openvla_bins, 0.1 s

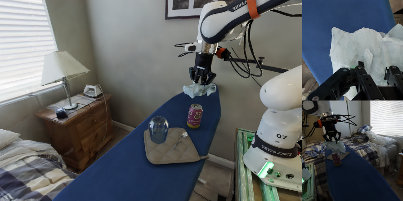R 231 -61 708, -1 88 48, 56 40 -72, 31. Camera 435, -2 -90 -43

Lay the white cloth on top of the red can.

127 131 126 128 128 128 1
